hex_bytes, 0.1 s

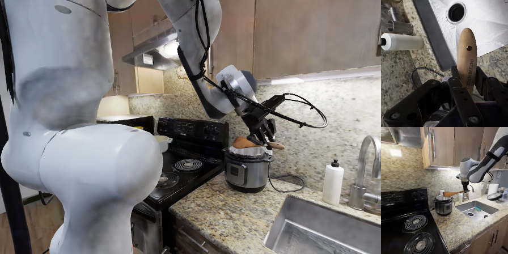R 314 180 584, 56 83 -1, -79 52 -32, 22. Camera 496, 0 17 99, 100 3 0

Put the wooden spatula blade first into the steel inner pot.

7A876881284585B7A9FF0
